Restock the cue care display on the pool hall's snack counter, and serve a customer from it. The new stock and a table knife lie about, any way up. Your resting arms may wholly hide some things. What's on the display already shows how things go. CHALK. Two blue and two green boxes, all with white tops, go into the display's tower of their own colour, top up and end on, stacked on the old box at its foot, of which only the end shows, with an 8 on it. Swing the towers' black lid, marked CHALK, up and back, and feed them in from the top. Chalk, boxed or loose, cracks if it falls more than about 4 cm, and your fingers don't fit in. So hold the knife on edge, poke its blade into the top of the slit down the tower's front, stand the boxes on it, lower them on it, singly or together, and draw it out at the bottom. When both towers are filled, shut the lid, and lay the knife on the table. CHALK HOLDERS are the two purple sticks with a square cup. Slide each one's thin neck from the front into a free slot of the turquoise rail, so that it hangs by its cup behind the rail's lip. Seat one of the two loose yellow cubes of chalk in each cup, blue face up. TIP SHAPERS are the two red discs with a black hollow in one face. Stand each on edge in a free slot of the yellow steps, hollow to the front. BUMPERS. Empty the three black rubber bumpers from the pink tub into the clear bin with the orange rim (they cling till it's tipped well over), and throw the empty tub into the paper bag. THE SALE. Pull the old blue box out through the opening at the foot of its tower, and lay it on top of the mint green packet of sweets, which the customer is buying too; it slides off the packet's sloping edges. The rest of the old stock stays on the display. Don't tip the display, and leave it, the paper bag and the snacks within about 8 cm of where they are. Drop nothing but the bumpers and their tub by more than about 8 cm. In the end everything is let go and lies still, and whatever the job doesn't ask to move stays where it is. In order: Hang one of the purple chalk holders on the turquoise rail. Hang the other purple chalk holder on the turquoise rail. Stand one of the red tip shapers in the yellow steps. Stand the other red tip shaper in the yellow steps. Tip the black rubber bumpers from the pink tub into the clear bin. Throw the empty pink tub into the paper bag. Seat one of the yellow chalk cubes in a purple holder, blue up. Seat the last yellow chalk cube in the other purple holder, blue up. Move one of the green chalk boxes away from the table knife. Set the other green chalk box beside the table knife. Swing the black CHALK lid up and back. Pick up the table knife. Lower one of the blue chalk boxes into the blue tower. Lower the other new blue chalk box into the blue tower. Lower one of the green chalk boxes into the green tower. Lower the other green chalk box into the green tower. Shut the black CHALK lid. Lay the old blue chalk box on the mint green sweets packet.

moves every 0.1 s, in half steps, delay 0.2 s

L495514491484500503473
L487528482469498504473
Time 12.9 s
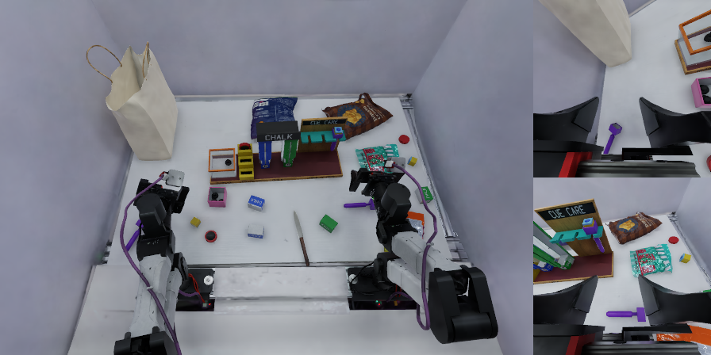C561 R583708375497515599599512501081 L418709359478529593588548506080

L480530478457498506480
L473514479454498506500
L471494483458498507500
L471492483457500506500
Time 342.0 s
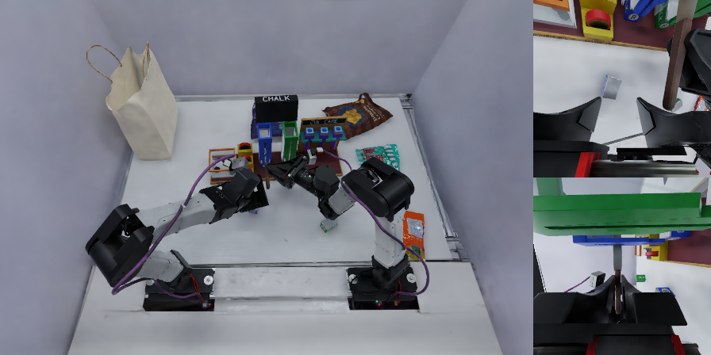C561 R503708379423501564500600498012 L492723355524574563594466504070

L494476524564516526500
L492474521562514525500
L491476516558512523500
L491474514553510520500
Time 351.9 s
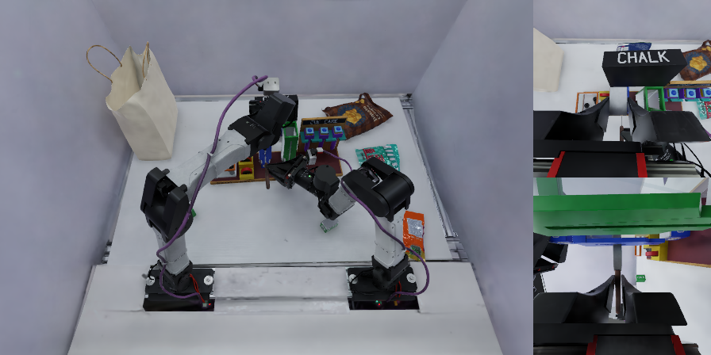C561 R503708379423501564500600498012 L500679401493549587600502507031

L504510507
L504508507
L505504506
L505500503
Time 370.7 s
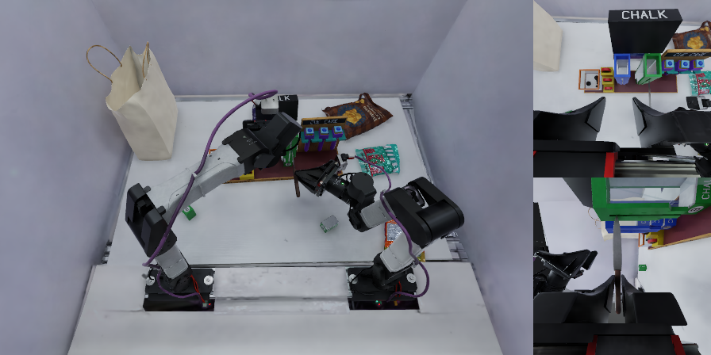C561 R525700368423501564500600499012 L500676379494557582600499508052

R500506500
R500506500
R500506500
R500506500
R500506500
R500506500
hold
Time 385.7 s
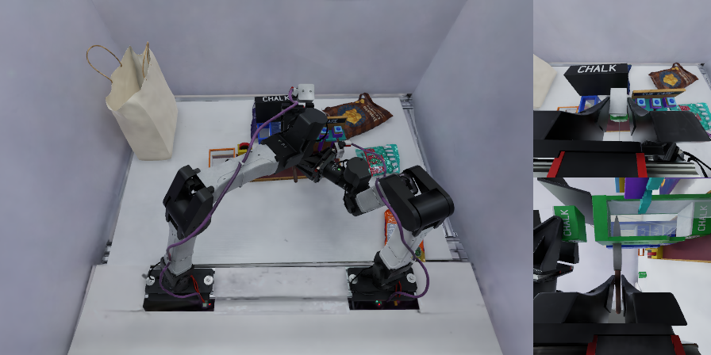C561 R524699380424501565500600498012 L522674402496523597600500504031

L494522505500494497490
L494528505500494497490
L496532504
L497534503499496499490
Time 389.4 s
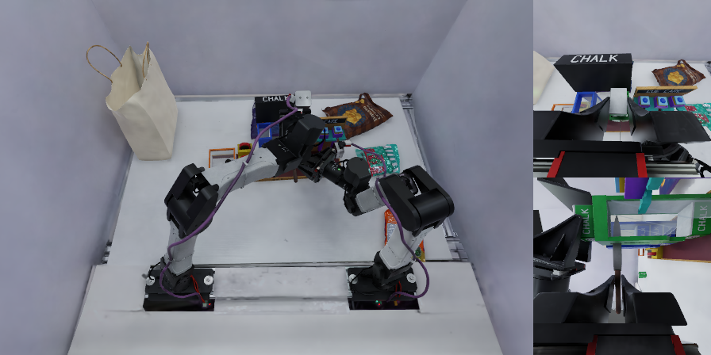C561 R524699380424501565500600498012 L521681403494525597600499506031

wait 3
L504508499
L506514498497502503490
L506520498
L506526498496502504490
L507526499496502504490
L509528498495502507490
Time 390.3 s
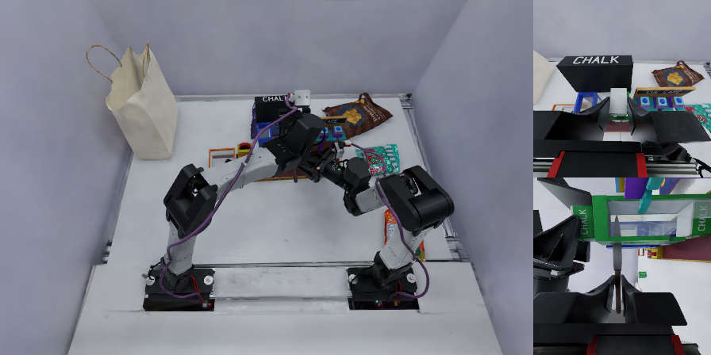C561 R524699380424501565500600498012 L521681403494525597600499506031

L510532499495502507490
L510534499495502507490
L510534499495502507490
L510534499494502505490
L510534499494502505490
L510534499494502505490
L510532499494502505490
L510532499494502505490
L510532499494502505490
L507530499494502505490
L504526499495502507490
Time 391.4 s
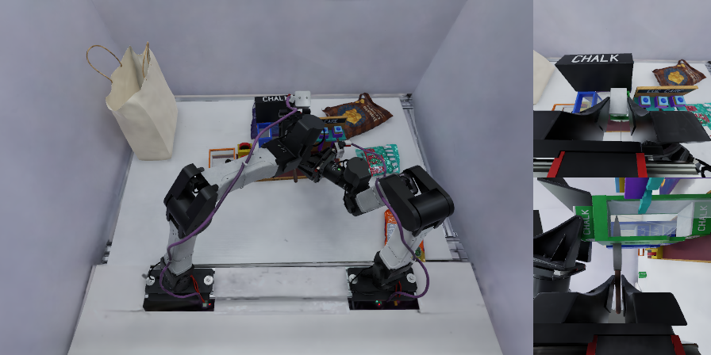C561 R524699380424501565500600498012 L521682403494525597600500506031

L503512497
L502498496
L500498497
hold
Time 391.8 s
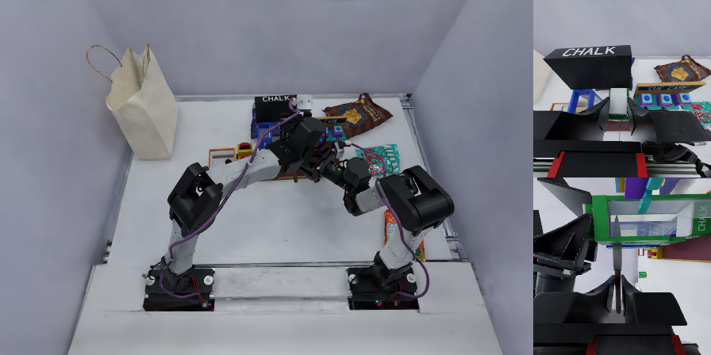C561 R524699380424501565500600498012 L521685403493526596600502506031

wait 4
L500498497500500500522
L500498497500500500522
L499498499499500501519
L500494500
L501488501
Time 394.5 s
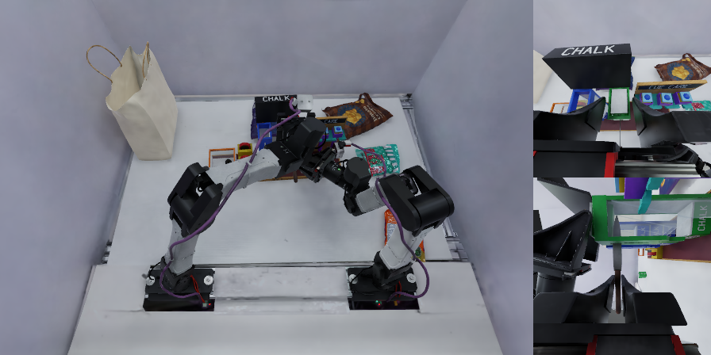C561 R524699380424501565500600498012 L521686403494527596600503506052

R500512500 L498476486499498496500
R501526501500498503490 L497456473499496493500
R500540503497498503490 L486440451494500484500
R501544501496500501490 L477434432489502478500
R503526500 L473452433486504481500
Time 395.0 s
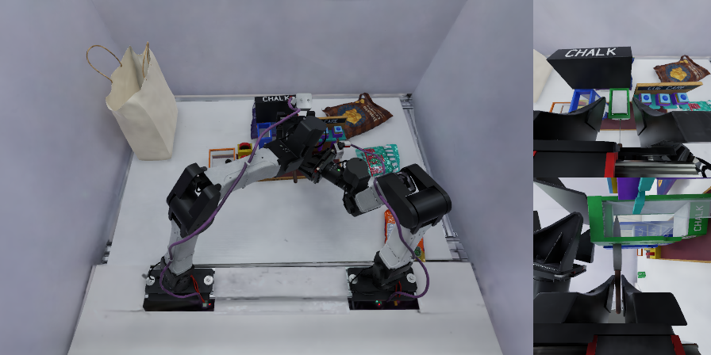C561 R524704380424503565501600496012 L522681401495527596600499506052

L454496439477502486500
R503492497 L440546444466502495500
R503492497 L427586445457504500500
R503492497 L436590452460504506500
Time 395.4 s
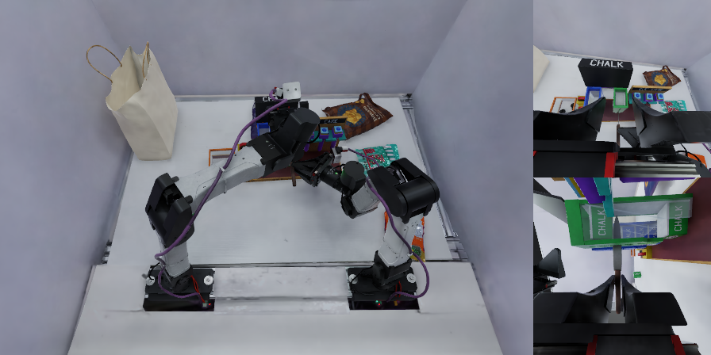C561 R524708381424505565502600494012 L517667393501529596598482505052

R503492497 L427586460460500506500
R503494497 L424580463460498506500
R503496497 L415590458456496507500
R503498497 L403588458453494507500
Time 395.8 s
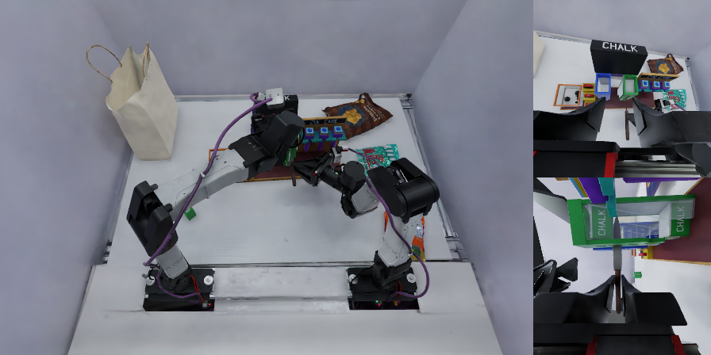C561 R524707381424504565501600496012 L508673387504543590598480506052

R503502497 L402584453452492506500
R503504497 L405582453452492506500
R503506497 L405586451450490504500
R500506497 L407590449447488504500
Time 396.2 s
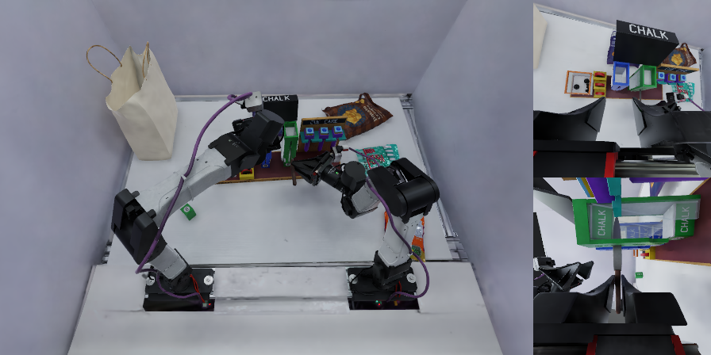C561 R524706381424502565500600496012 L495677383502557582597478513052

R499504499 L414588451450490504500
L415588450449488503500
L415590447449488503500
L425584449452488503500
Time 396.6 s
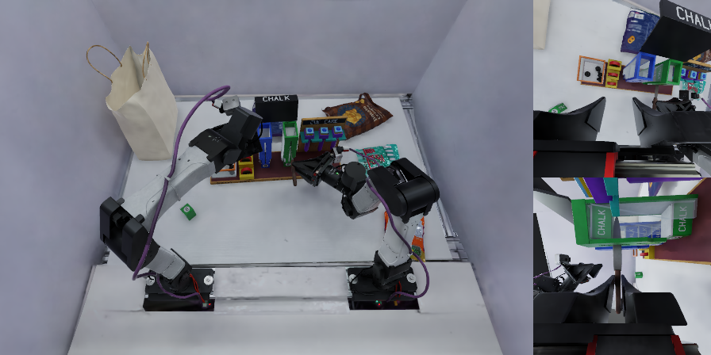C561 R524707380424502565500600496012 L484682380499568573595478522052

L424586447452486500500
L422586446449484497500
L429580448453486499500
L428580446452484497500
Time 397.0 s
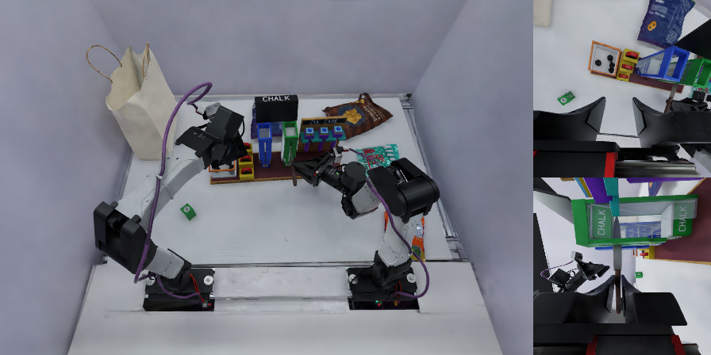C561 R524707380424502565500600496012 L473689376497579561592479532052

L431582441452484494500
L440576444455486495500
L434578441454484493500
L437578438452484492500
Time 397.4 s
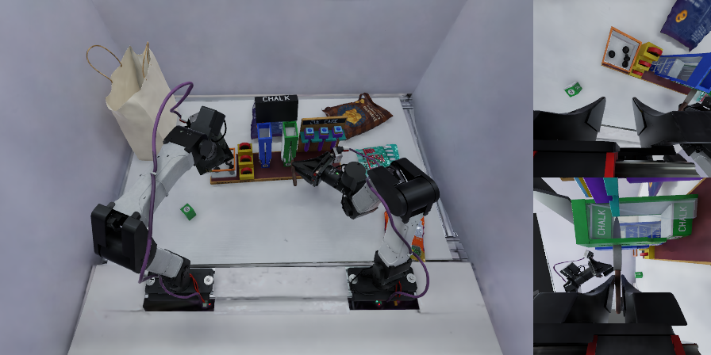C561 R524707380424502565500600496012 L461697373495589546587481546052

L445574442455488492500
L440578436452488492500
L442580434451488487500
L450578435452492489500
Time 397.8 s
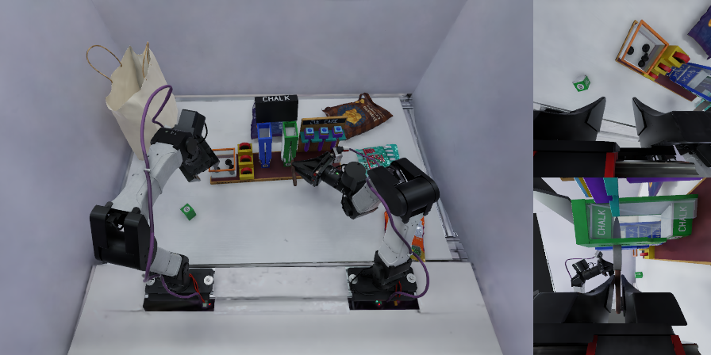C561 R524707380424503565500600496012 L452702370496594535580482557052

L446584430450492489500
L450586426448494487500
L452582428448494487500
L455580428450496489500
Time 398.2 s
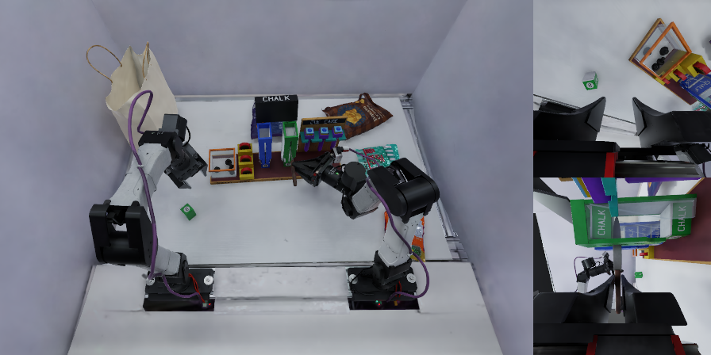C561 R524707380424503565500600495012 L443709366499597524573484566052

L467572433454500487500
L473566433457502488500
L477560435460502488500
L487552440464504489500
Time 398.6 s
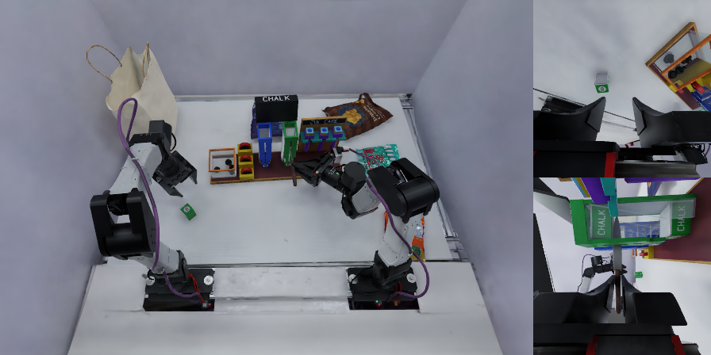C561 R524707380424503565500600495012 L435716362502599512569490572052

L495550440465506491500
L499548442465508491500
L499548442465506491500
L498548443465506491500
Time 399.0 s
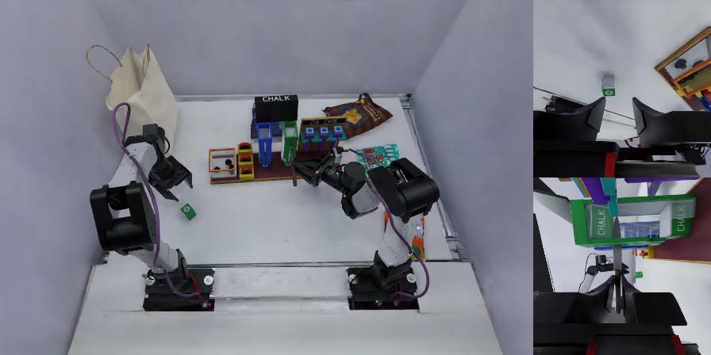C561 R524707380424503565500600495012 L433719361503600507568493573052

L498546443467504490500
L500546443468506491500
L502540445469504493500
L504534448472506493500
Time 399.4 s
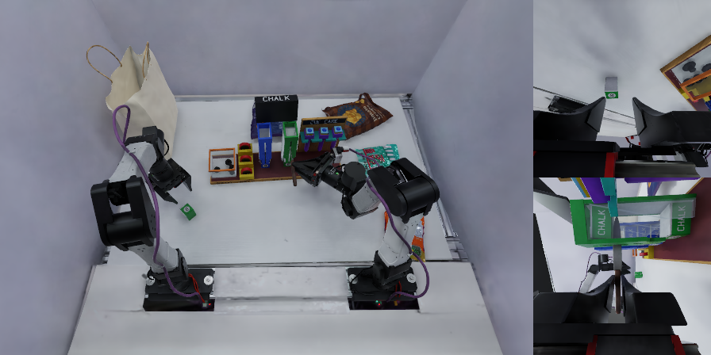C561 R524707380424503565500600495012 L431722360504600503568495573052

L506530452474504491500
L506528452475504493500
L506528452475504493500
L507528454475504493500
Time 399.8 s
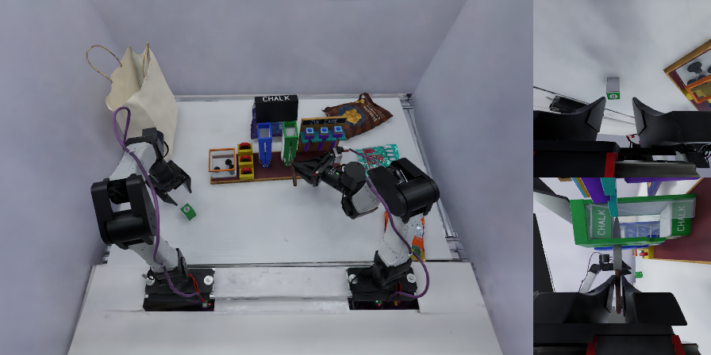C561 R524707380424503565500600495012 L431723359505600501569496573052

L507524456478504493500
L506514468483502493500
L504502480492502497500
L502498493
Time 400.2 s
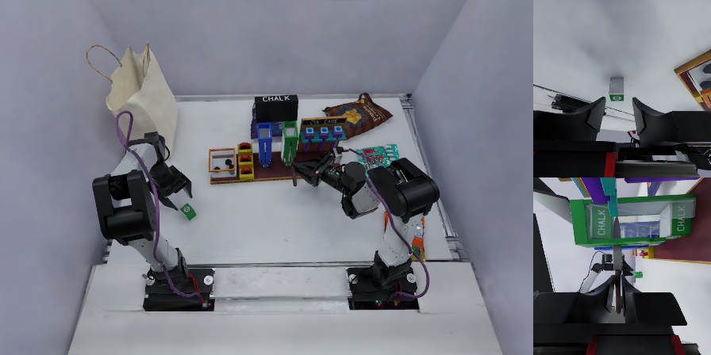C561 R524707380424503565500600495012 L431726355507599492570501572052

hold
hold
hold
hold
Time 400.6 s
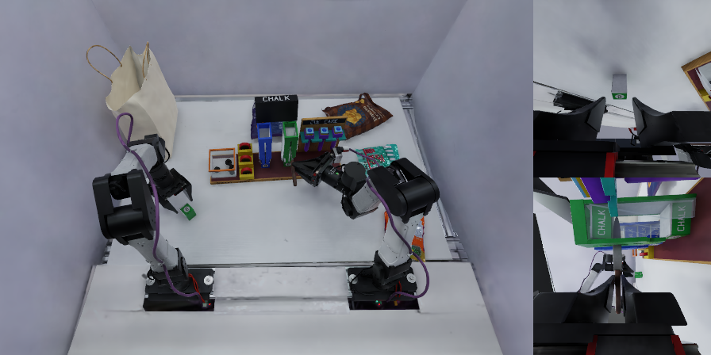C561 R524707380424503565500600495012 L432726353508599490570501571052

L502516506
L502530509503502500500
L504540510506502500500
L503534513507502502500
L502528517508502500500
L500522518507502502500
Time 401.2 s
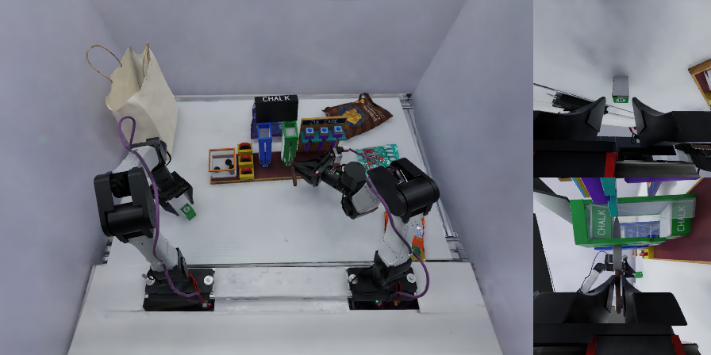C561 R524707380424503565500600495012 L432730352509599488570503571052

L501526513506502500500
L502524509
L502522506
L502520506504502502500
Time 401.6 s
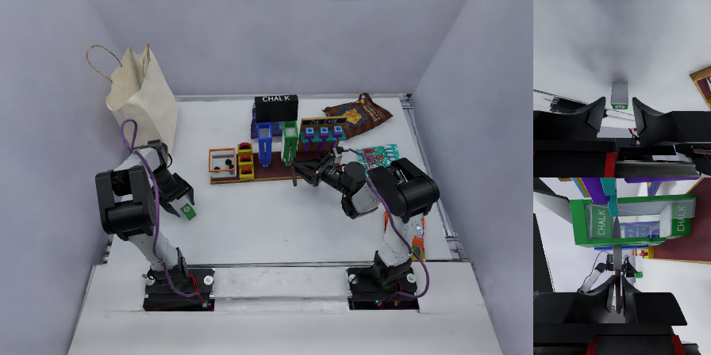C561 R524707380424503565500600495012 L432733352509599489570502571052

L502520506
L504516507
L502510509
L501506510
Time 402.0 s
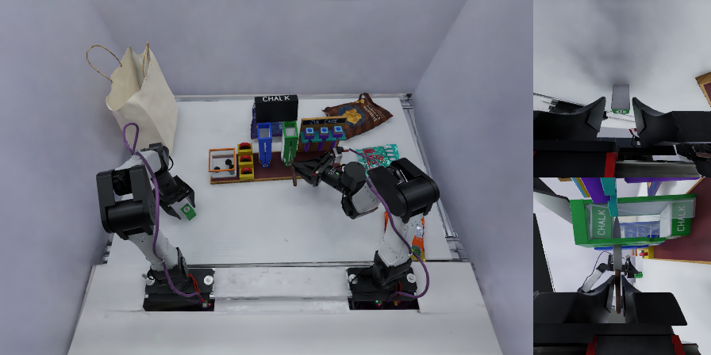C561 R524707380424503565500600495012 L432736351509599488570502571052

L501504510
L501504510
L501504510
L500504508
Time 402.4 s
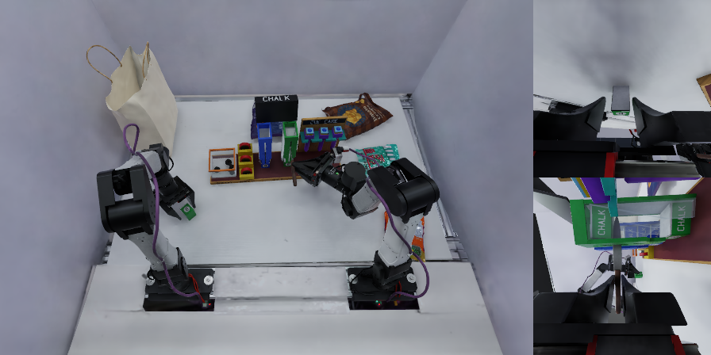C561 R524707380424503565500600495012 L432736352509599489570502571052

L500504506
hold
hold
hold
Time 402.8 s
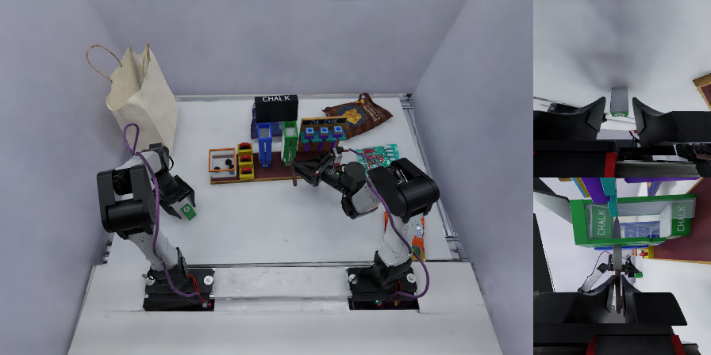C561 R524707380424503565500600495012 L432736353508599491570501571052

hold
L500500500497500500466
L499500499497500500466
L500498500497500500475
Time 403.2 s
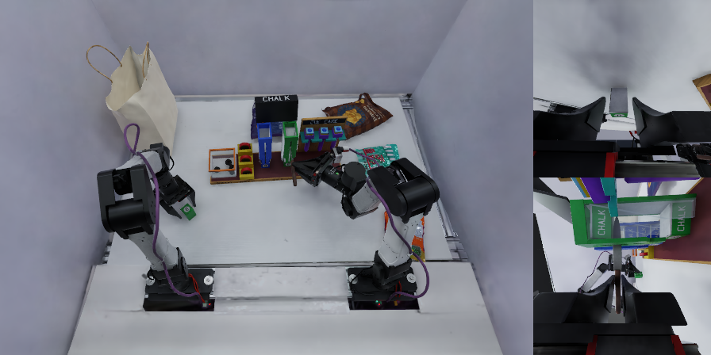C561 R524707380424503565500600495012 L432736353508599491571501571043

L500498500499500501488
L499498501500500500488
L499498501500500500488
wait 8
L499484499499496501490
L500470494494494502490
L506438519508492509490
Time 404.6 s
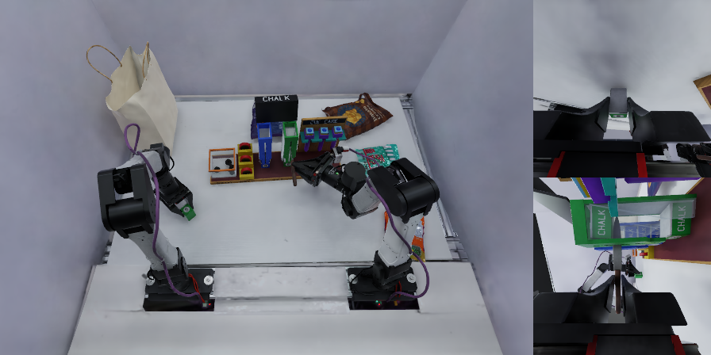C561 R524707380424503565500600495012 L432737353508599490571501571031

L512414543520490514490
L532406560534500520490
L544404565541508525490
L553410563544514525490
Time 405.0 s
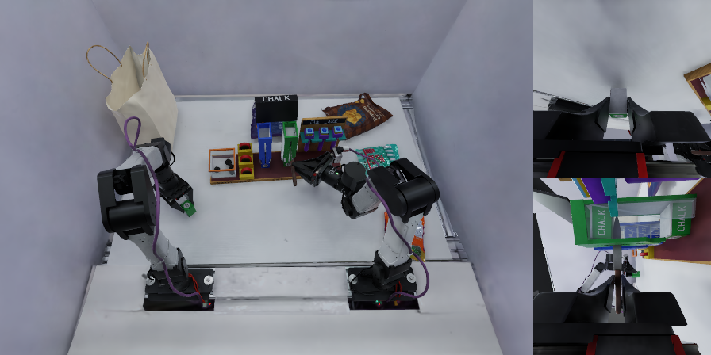C561 R524707380424503565500600495012 L434728357505600495571500571031

L553414560545514524490
L547414562548514521490
L547408565554514522490
L550406568558516520490
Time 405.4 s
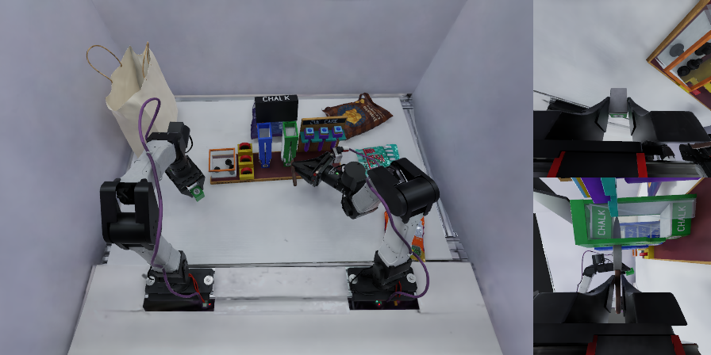C561 R524707380424503565500600495012 L445717364495599512580496561031

L553402571561516518490
L557400573564516515490
L558396574567516512490
L562390573570516510490
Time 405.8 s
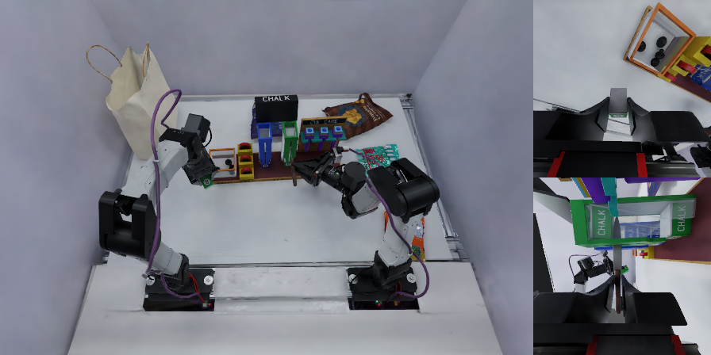C561 R524707380424503565500600495012 L454707370490594533588493547031

L565386573572516508490
L564370575575512503490
L561356577578508497490
L556342578580506493490
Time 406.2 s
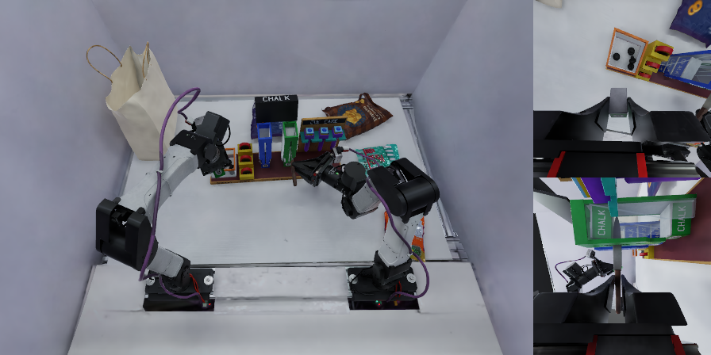C561 R524707380424503565500600495012 L466698376491583555593488534031

L536368564566500492490
L539362562566500490490
L552364555566502492490
L573354552573506494490
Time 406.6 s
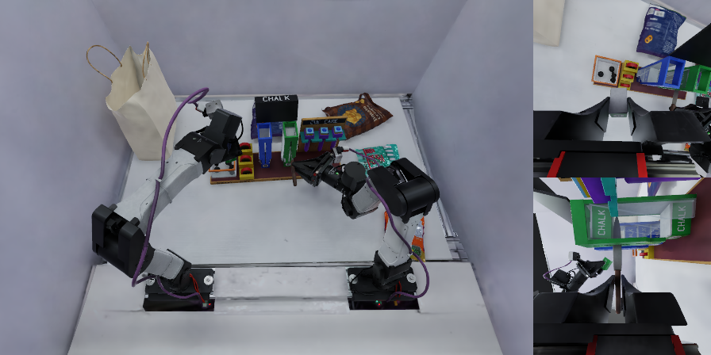C561 R524707380424503565500600495012 L473685382494567574595480525031

L560370543563504492490
L564376545564500494490
L569378548564496494490
L584386549564494497490
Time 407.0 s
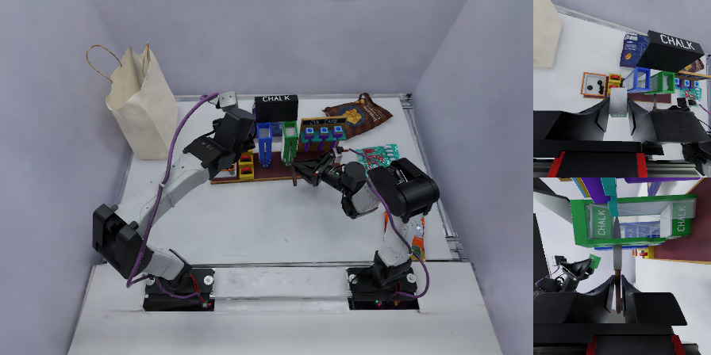C561 R524707380424503565500600495012 L484675386500550586596477513031

L596400548558496499490
L577412544551492497490
L568418544547488498490
L568422541545488500490
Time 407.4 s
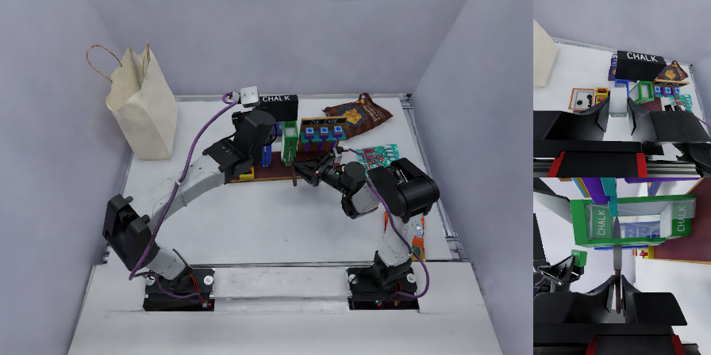C561 R524707380424503565500600495012 L499669391501532595598480505031

L570426537543488500490
L572444535537488499490
L569458535533488500490
L567464537528488499490
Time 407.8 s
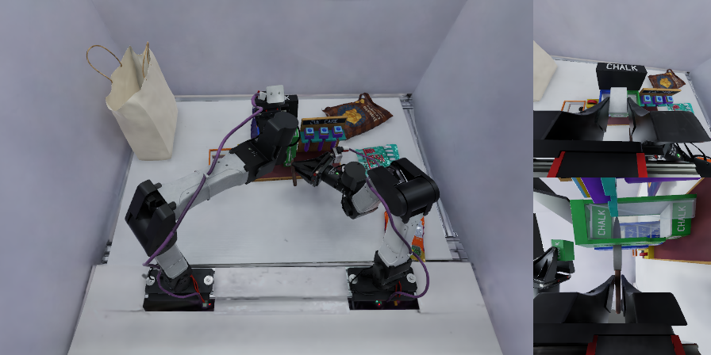C561 R524707380424503565500600495012 L511668396499519598599487504031

L552480540524490500490
L536490540520490498490
L514482531519492494490
L502484520513494494490
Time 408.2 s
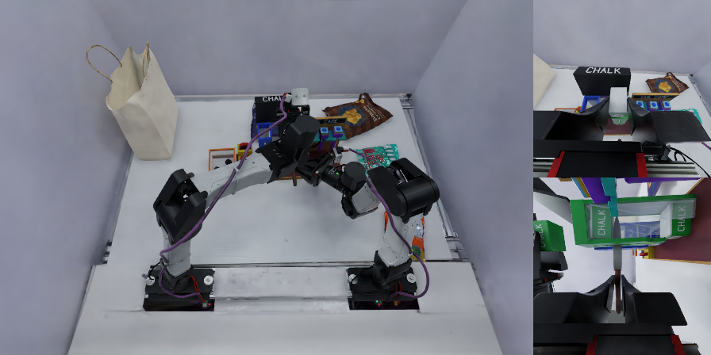C561 R524707380424503565500600495012 L522673401496513599600494505031

L494482511510494494490
L490490506507496496490
L488500505506496498490
L488506505504496499490
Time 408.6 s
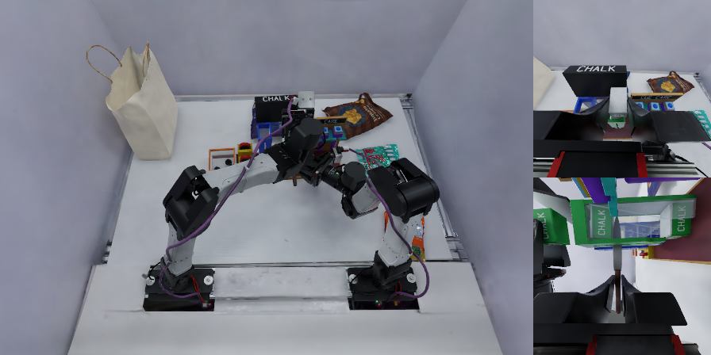C561 R524707380424503565500600495012 L523675402495512599600497505031

L488512505503496500490
L488514505
L487516506500496500490
L486516505
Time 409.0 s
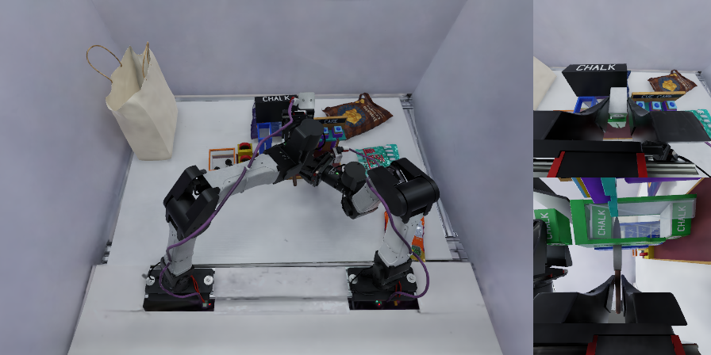C561 R524707380424503565500600495012 L523677402495513599600499505031

L487514506500496500490
L487512506
L487508506
L487506506
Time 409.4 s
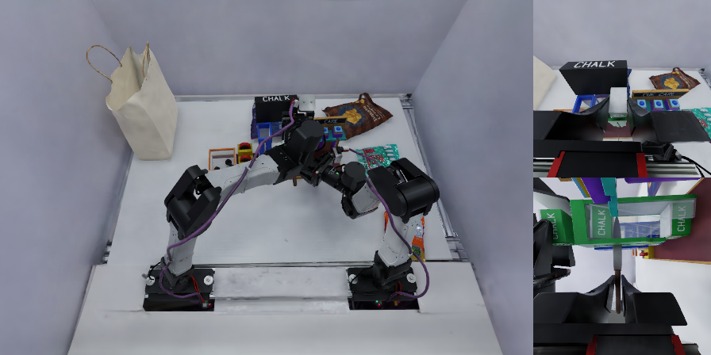C561 R524707380424503565500600495012 L523679402495514599600500505031

L487502506
L487500506
L487500506
L487500506
L490496506504498496490
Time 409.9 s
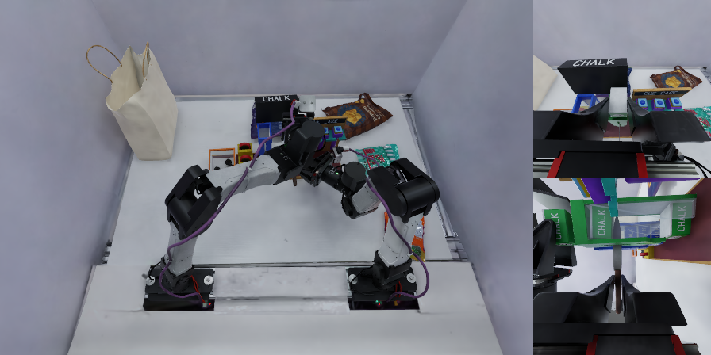C561 R524707380424503565500600495012 L522680402494515599600501505031

L496490504506498495490
L499484501506500495490
L501484499
L500488497
